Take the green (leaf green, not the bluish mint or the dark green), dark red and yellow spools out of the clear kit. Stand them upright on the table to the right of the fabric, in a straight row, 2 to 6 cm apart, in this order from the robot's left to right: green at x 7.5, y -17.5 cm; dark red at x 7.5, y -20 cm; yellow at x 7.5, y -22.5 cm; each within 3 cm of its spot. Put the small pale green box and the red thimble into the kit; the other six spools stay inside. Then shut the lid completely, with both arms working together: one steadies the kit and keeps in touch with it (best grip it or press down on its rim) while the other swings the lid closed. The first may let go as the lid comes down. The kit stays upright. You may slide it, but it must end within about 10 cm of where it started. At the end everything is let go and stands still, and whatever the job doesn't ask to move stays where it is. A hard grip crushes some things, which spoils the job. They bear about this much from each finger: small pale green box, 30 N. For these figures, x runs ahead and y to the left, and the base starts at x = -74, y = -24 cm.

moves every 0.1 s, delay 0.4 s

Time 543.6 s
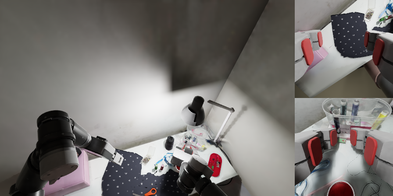C546 R567720350530569566590502456036e570619242 L456668315507598521593501463106e421613269 E500547

hold
hold
hold
hold
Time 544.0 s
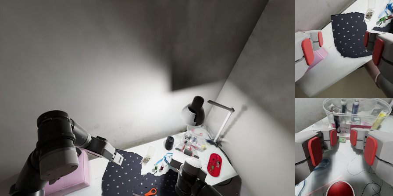C546 R566720350531566568590502457036e569618243 L456668315507598521593501463104e421613269 E500547

hold
hold
hold
hold
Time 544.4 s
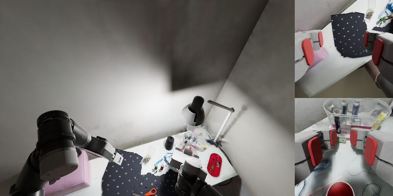C546 R566719350531566568590502457036e569618243 L456668315507598521593501463105e421613269 E500547

hold
hold
hold
hold
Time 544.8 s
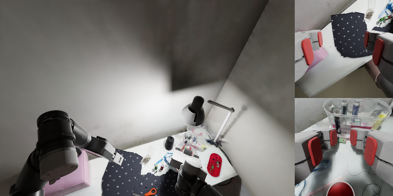C546 R566719350531566568590502457036e569618243 L456668315507598521593501463106e421613269 E500547

hold
hold
hold
hold
